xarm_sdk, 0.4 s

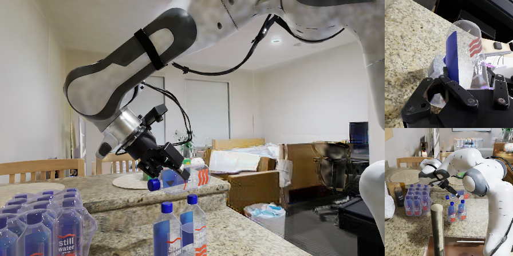R 466 43 234, -30 -64 -71, -93 3 36, 67. Camera 37 403 360, 72 -70 1, -70 -72 -2
arm.set_servo_cartesian([465.7, 42.5, 234.2, 152.9, -36.8, -74.6])
arm.set_gripper_position(643)

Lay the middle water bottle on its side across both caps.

arm.set_servo_cartesian([468.7, 43.2, 223.1, 152.6, -36.8, -74.6])
arm.set_gripper_position(258)
